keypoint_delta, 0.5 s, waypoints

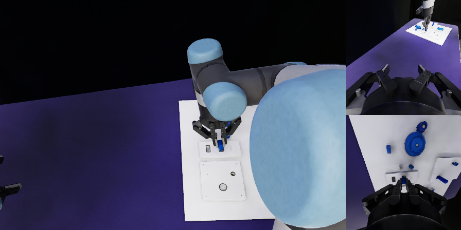R 129 753 468, 21 96 -20, 98 -21 5, 11. L -373 665 325, 57 64 51, 66 0 -75, 85. Camera 803, 0 81 59, 100 0 0

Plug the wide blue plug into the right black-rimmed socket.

R517498485484503525465511524 L500500500503500497497500504
